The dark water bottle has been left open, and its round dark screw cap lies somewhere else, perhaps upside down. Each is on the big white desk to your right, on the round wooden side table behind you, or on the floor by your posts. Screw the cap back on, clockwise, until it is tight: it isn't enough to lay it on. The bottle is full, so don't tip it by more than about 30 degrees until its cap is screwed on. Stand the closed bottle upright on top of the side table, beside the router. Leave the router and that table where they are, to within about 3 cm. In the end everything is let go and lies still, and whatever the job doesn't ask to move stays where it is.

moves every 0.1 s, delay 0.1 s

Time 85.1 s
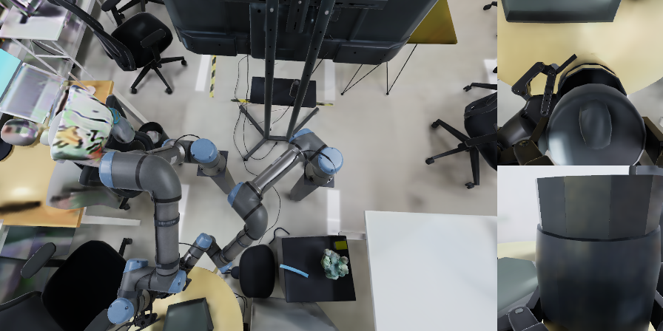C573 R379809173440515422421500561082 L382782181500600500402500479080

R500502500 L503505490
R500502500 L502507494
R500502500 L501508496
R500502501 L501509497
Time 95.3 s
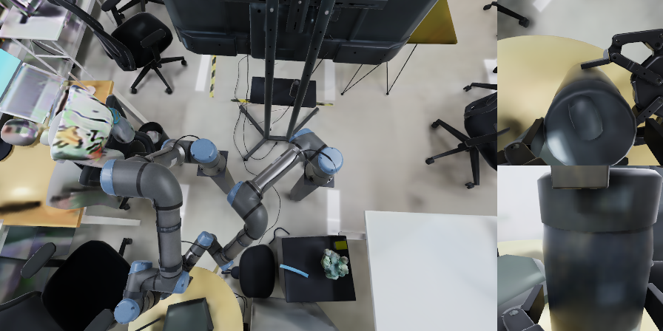C573 R382809176439515422421500561087 L383789178500600500577500564088

R506498509 L500489499
R506499510 L500489499
R506499510 L500489499
R506499509 L500490499
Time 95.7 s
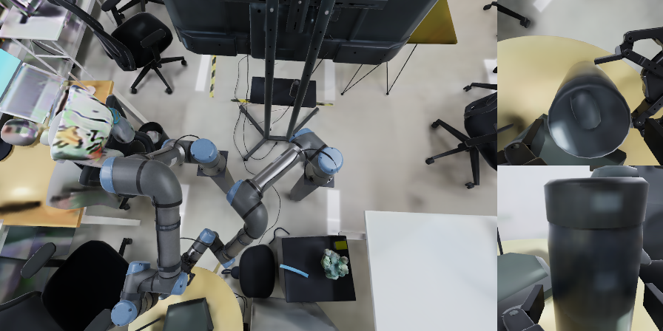C573 R384808180439515422421500561087 L383785177500600500577500564088

R506498508 L500490499
R507499509 L500489499
R506498509 L500491500
R505499509 L500491500
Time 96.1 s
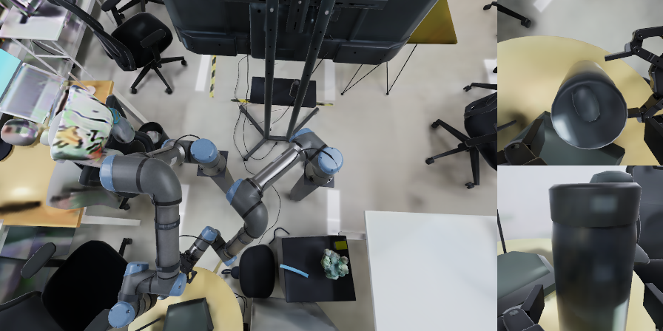C573 R387808183439515422421500561087 L383782178500600500577500564088

R505499509 L500491499
R504499507 L500492499
R504499506 L500493499
R504499506 L500494500
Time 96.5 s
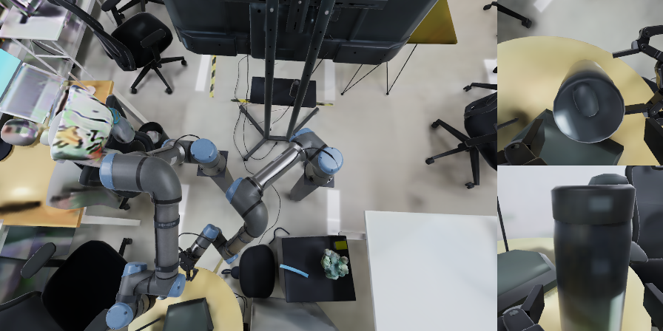C573 R388807185439515422421500561087 L383779177500600500577500564088

R504500506 L500494499
R503500505 L500494500
R502500504 L500494499
R502499504 L500495500
